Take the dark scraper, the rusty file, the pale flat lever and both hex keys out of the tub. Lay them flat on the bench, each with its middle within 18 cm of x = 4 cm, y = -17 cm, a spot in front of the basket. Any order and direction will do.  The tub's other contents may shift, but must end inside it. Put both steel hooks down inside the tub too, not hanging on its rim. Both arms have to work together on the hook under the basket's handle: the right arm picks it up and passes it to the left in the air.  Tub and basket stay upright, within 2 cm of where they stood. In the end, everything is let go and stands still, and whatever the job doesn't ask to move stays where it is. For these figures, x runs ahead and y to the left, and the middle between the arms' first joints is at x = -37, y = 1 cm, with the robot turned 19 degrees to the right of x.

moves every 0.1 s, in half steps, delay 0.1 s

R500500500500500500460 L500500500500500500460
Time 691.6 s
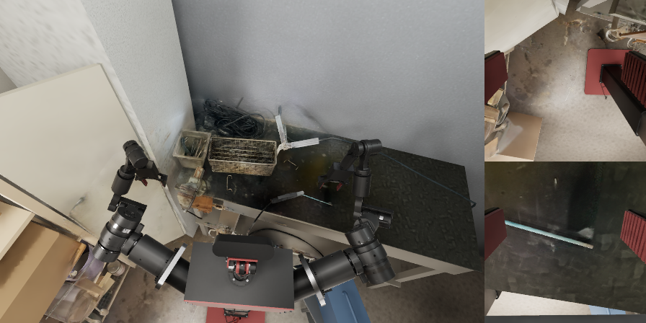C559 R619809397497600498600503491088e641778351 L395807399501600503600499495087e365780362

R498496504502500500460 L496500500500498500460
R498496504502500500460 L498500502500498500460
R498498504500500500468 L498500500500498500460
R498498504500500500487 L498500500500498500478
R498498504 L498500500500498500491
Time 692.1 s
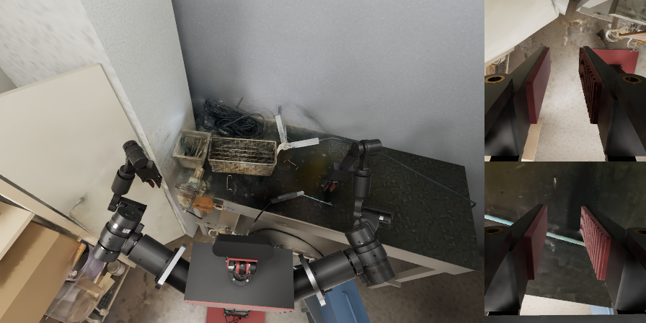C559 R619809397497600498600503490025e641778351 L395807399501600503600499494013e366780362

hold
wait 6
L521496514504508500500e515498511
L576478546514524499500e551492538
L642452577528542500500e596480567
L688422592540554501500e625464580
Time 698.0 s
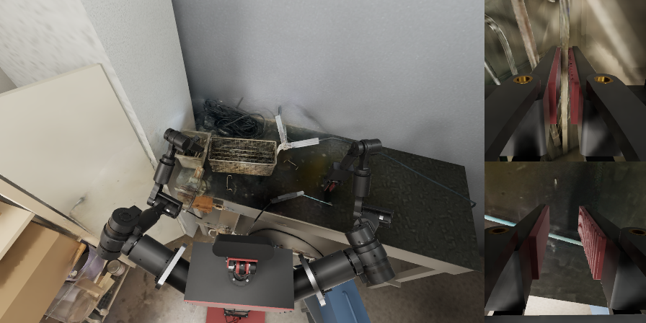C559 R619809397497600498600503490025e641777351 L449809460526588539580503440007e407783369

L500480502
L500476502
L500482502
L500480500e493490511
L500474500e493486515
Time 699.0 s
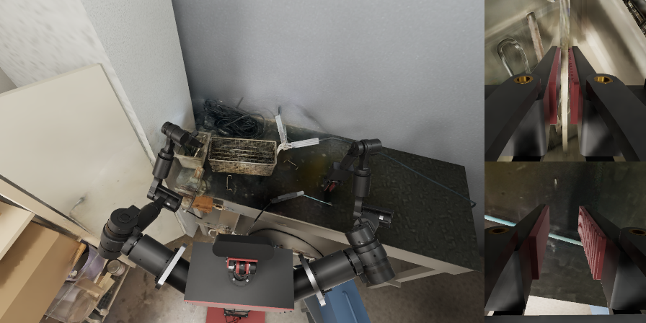C559 R619809397497600498600503490025e641777351 L449799460526588539580503440006e407777375

hold
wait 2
L502452504502502502494e494472527
L499356508507506508494e476404576
L478292504509504513494e460350601
L462324501509500515494e462366577
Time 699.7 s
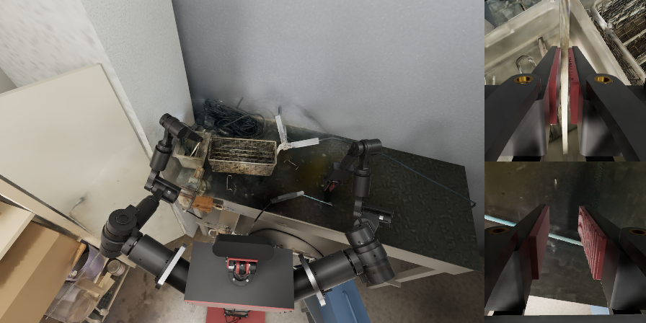C559 R619809397497600498600503490025e641777351 L448775460523588541578508438006e404766383

L476416502507500508494e480436532
L492480501
hold
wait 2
L520502496498502500494e506496502
L573510482494506498494e524488504
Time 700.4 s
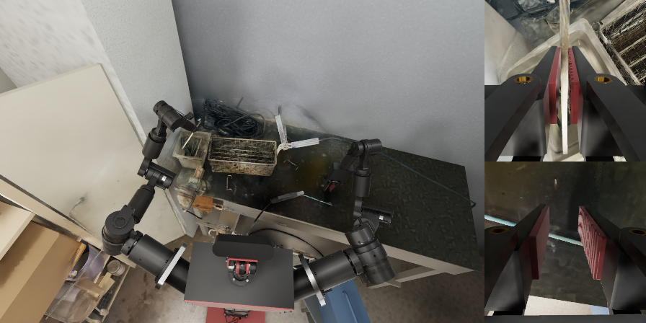C559 R619809397497600498600503490025e641777351 L446765459520588542578512439006e403752391

L637520461488512497494e546480504
L685532433482516495494e566470503
L711542403478514498494e582464500
L715552375474512500494e592456493
L698558360474506504494e595452487
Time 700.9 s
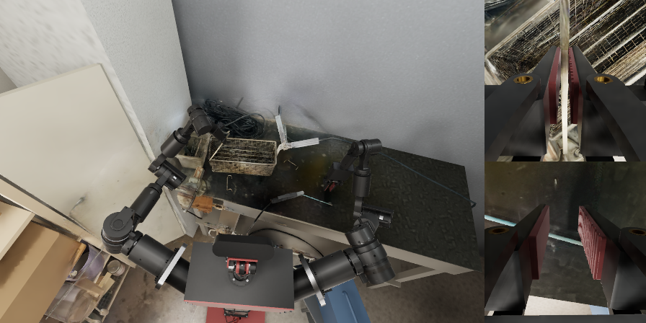C559 R619809397497600498600503490025e641777351 L493775439526594523573497431006e418744391

L671560356474500506494e593450481
L636556367477494508494e584452477
L601548386481490510494e572458476
L570536416487492507494e556468478
L540520451494496504494e533482485
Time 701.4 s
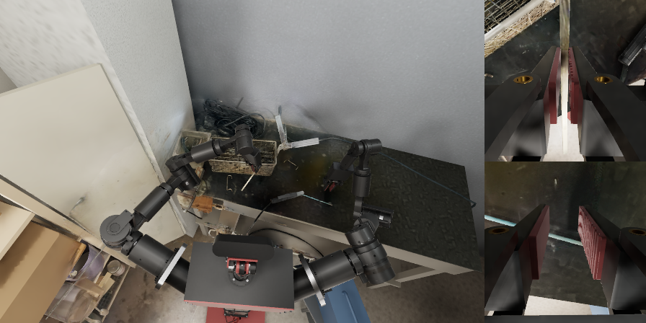C559 R619809397497600498600503490025e641777351 L526788407519598505578488438006e437734387

L515508483e513492493
L502502496
L500500500
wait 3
L518534501502496502494e517510487
L558610503511492507494e553534458
